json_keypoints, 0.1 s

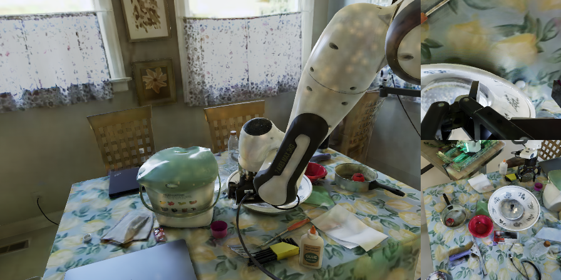R 582 -63 108, 29 -30 -91, 72 70 0, 84. Camera 160 554 629, 64 -68 -37, -75 -66 -7
{"arm": {"points": [547.7, -27.2, 217.0, 544.6, -99.5, 108.0, 619.6, -27.0, 107.7]}}

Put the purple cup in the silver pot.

{"arm": {"points": [557.6, 11.1, 222.5, 557.4, -59.6, 112.5, 626.3, 18.2, 111.4]}}
